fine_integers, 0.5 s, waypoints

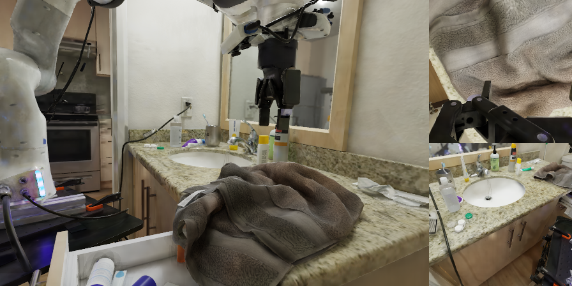R 622 225 170, 0 0 -100, -72 70 0, 88. Camera 813 -241 205, -57 81 -14, 81 58 4
62233,22531,16961,12202,-28933,6,8800

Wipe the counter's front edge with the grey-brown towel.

done
